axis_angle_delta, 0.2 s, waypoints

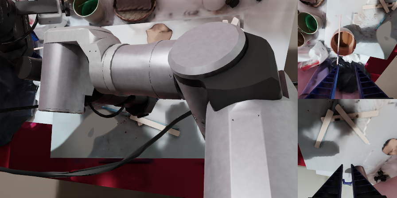R 301 -29 82, 8 -25 -97, 97 26 1, 20. L 371 221 162, 0 0 -100, -97 -26 0, 40. Camera 136 -204 859, 17 25 -95, 4 -97 -25

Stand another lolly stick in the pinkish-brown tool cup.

right position: -1.6 2.1 -0.8; rotation: 0.66 0.16 -0.73 10.3; gripper: 2.1
left position: 0.0 0.0 0.0; rotation: 0.73 0.34 -0.60 0.1; gripper: 4.0
